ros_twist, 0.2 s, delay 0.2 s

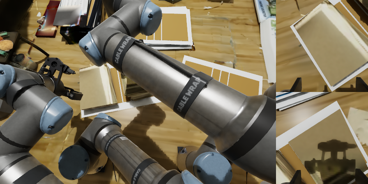R 474 74 216, 1 -9 -100, -29 -95 8, 88. L 277 318 217, 29 2 -96, -35 -93 -12, 88. Camera 82 4 753, 35 4 -94, 5 -100 -3

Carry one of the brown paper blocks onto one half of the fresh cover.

right_twist: {linear: {x: 0.057, y: 0.225, z: -0.119}, angular: {x: -0.01, y: 0.28, z: -0.19}}
right_gripper: {position: 0.088}
left_twist: {linear: {x: -0.052, y: 0.005, z: -0.116}, angular: {x: 0.08, y: 0.13, z: -0.20}}
left_gripper: {position: 0.088}
